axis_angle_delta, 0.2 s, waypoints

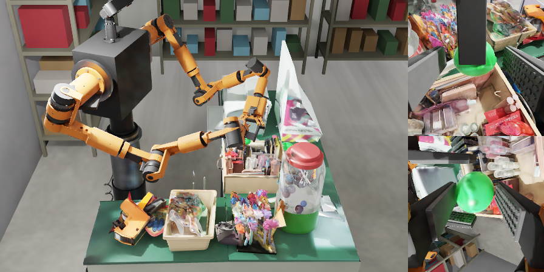R 536 58 226, -1 71 -71, 0 -71 -71, 42. L 535 69 226, 1 -87 -49, -100 -1 -1, 59. Camera 918 -1473 1317, -28 77 -56, 94 34 0

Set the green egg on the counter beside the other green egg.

right position: -0.1 0.0 0.0; rotation: -0.46 -0.67 0.58 0.5; gripper: 3.0
left position: 0.0 -0.5 -0.3; rotation: 0.23 0.94 0.25 0.2; gripper: 3.3
